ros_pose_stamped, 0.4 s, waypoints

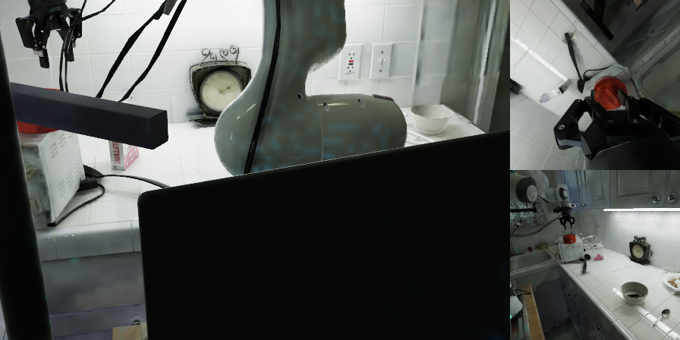R 535 384 337, -1 -2 -100, -70 71 -1, 54. Camera -701 209 648, 89 -17 -43, -19 -98 0
pose: {position: {x: 0.5351, y: 0.3843, z: 0.3374}, orientation: {x: 0.379, y: -0.926, z: 0.006, w: 0.006}}
gripper: {position: 0.0540}

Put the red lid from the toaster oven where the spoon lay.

pose: {position: {x: 0.5492, y: 0.4487, z: 0.3381}, orientation: {x: 0.387, y: -0.922, z: 0.002, w: 0.002}}
gripper: {position: 0.0553}
